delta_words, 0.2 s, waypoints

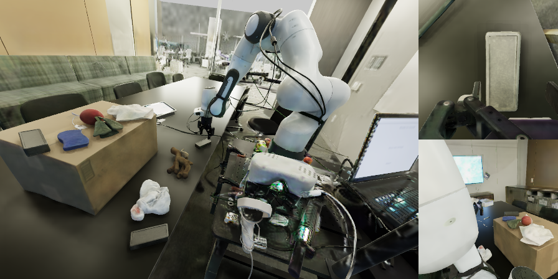R 49 541 922, 5 100 6, 71 1 -71, 77. Camera 627, 8 52 85, 99 -15 0

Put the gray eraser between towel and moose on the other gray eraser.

R left 6 down 8 away 4 tipnear 1 open 1
